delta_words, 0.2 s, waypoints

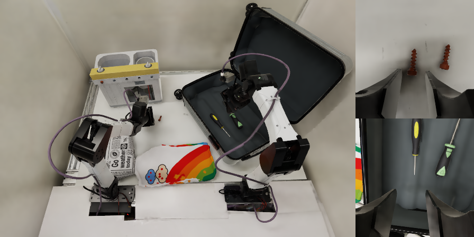R 226 721 500, -27 89 36, 81 1 59, 42. L -177 920 567, 15 66 74, 98 -19 -3, 32. Camera 949, -2 85 53, 100 2 0

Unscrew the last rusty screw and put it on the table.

R right 0 tipaway 0 L left 6 up 36 near 9 tipaway 0 open 1
